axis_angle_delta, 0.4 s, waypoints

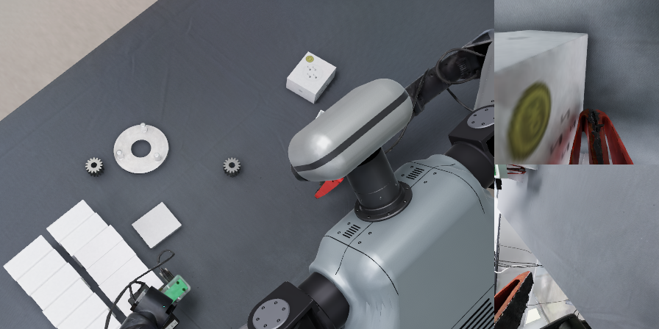R 219 -93 99, 6 81 -59, 30 -57 -76, 91. L 271 368 29, 24 1 -97, -97 -6 -25, 0. Camera -81 399 1390, 32 -28 -90, -66 -75 0

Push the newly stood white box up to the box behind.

right position: 0.0 0.0 0.0; rotation: -0.79 0.59 -0.18 0.1; gripper: 9.2
left position: 0.5 -0.1 0.1; rotation: -0.03 -0.77 -0.64 0.6
